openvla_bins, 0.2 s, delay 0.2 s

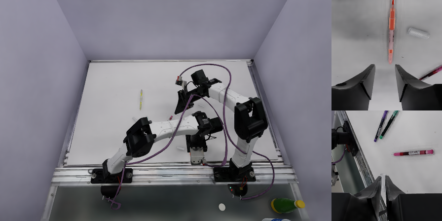R 56 3 943, -83 39 40, 40 -10 91, 9. L 142 152 921, 2 57 82, -100 5 -1, 36. Camera 951, 0 -49 -87

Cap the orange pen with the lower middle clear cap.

128 128 128 128 128 128 0 128 128 128 128 127 128 106
